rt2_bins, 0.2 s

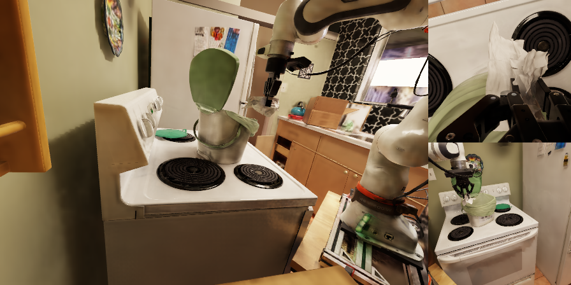R 415 133 271, 0 2 -100, -66 75 1, 24. Camera 100 811 305, 61 -73 -30, -73 -67 13

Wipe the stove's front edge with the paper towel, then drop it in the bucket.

0 147 138 129 129 128 127 255
